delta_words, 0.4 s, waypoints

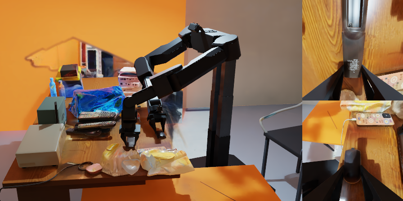R 46 796 1705, 17 69 -70, -97 0 -24, 40. L -103 794 1555, 0 99 15, 100 0 0, 42. Camera 816, 0 34 94, 100 0 0

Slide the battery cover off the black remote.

R left 11 up 48 near 2 cw 1 open 24 L close 17
